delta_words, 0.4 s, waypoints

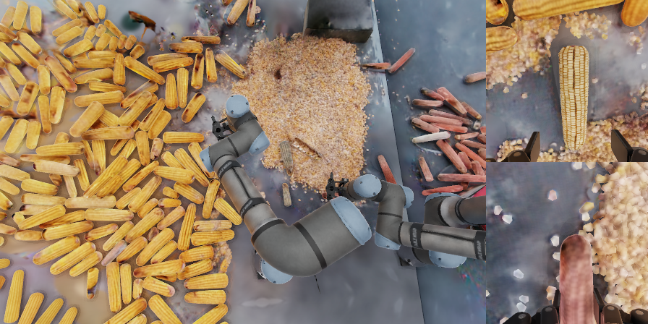R 417 1216 153, 0 100 0, 14 0 99, 35. L -18 1108 389, 0 100 0, -36 0 93, 76. Camera 1240, 0 97 25, 100 0 0

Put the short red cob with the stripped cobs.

R right 12 up 55 away 7 tipaway 0 close 35 L right 0 tipaway 0 close 1
